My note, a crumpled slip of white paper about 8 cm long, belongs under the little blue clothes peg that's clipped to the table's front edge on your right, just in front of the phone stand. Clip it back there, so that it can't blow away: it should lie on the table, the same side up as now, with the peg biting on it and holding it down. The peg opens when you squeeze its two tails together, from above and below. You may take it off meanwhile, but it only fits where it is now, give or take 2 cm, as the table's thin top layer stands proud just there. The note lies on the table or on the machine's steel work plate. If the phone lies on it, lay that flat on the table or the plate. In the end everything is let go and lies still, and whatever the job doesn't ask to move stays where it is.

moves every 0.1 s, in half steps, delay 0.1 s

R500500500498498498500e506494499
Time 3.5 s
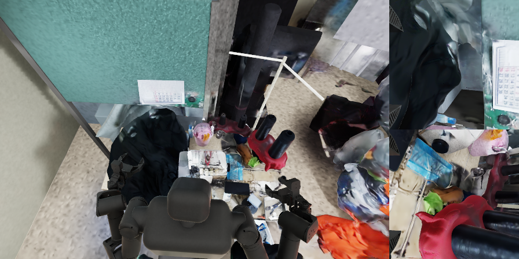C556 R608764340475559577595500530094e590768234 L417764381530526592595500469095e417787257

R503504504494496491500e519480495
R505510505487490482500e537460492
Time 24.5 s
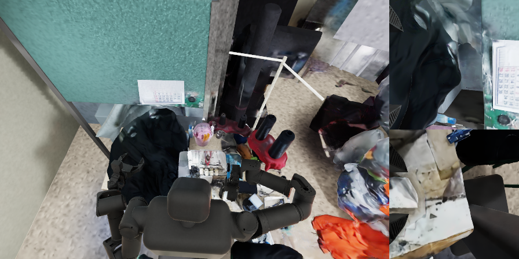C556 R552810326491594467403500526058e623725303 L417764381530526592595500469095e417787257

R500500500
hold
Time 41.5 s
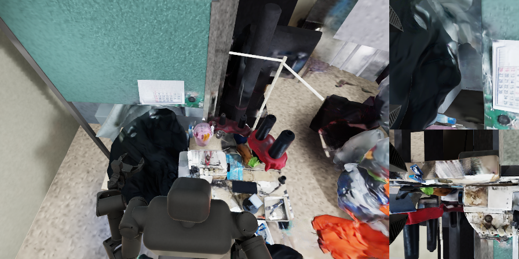C556 R564803283511500599501400500060e573721204 L417764381530526592595500469095e417787257

hold
hold
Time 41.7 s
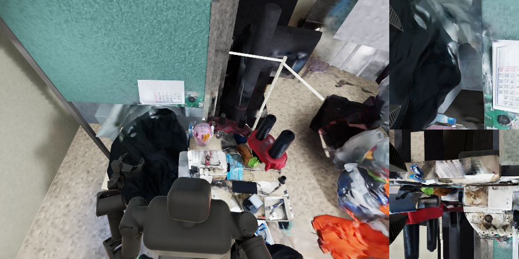C556 R564802283511500599500400500060e573721204 L417764381530526592595500469095e417787257

hold
hold
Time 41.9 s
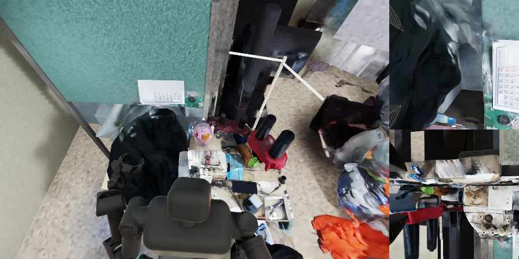C556 R564802283511500599500400500060e573721204 L417764381530526592595500469095e417787257

hold
hold
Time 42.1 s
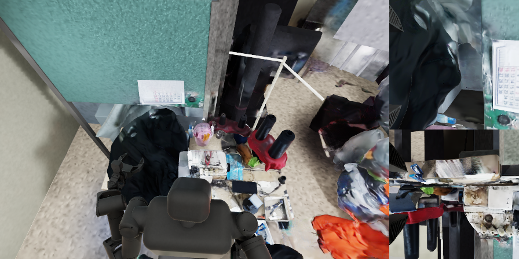C556 R564802283511500599500400500060e573721204 L417764381530526592595500469095e417787257

hold
hold
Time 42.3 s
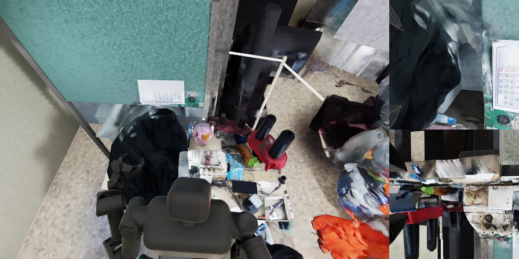C556 R564802283511500599500400500060e573721204 L417764381530526592595500469095e417787257

hold
hold
